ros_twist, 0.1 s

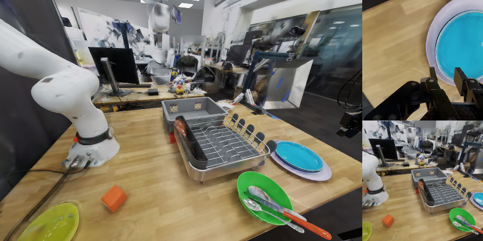R 431 -227 174, 4 13 -99, 38 91 14, 30. Camera 272 552 469, 80 -25 -55, -28 -96 2

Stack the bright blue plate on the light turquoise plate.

twist: {linear: {x: 0.000, y: 0.000, z: 0.000}, angular: {x: 0.00, y: 0.00, z: 0.00}}
gripper: {position: 0.030}
